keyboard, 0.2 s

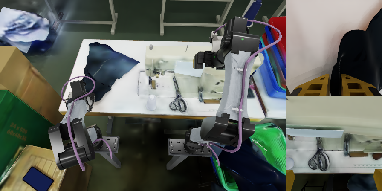R 278 531 460, 1 88 47, 100 0 -3, 93. L -303 802 430, -15 85 50, 24 -46 86, 9. Camera 838, 0 86 50, 100 0 0

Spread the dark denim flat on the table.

L> x9
